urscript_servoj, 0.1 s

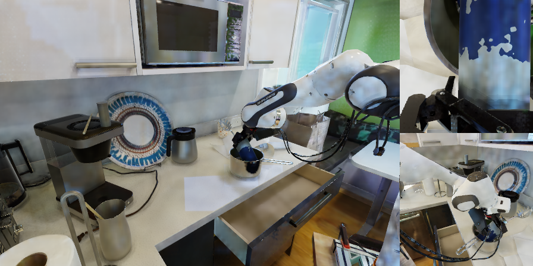R joints -15 11 -24 -117 18 152 -22, 423 540 122, 21 36 -91, -86 51 1, 88. Camera -537 323 558, 84 40 -36, 43 -90 0
servoj([-0.2564, 0.1948, -0.4267, -2.0368, 0.3190, 2.6492, -0.3833])
rq_move(0)

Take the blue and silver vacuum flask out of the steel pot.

servoj([-0.2572, 0.2014, -0.4270, -2.0276, 0.3189, 2.6454, -0.3832])
rq_move(115)
